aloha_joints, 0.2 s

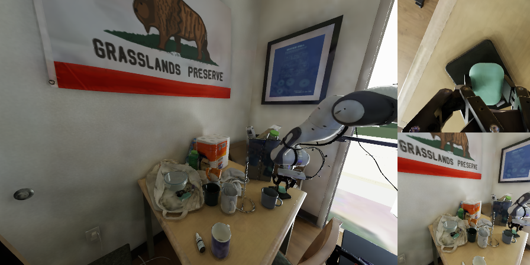R joints -12 34 -21 -118 22 148 11, 480 -324 44, -1 1 -100, 87 49 -1, 45. Camera 259 574 591, 77 -60 -22, -61 -79 2
[-0.213, 0.588, -0.368, -2.067, 0.384, 2.580, 0.186, 0.51]

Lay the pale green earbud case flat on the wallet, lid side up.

[-0.231, 0.624, -0.350, -2.050, 0.400, 2.615, 0.165, 0.05]
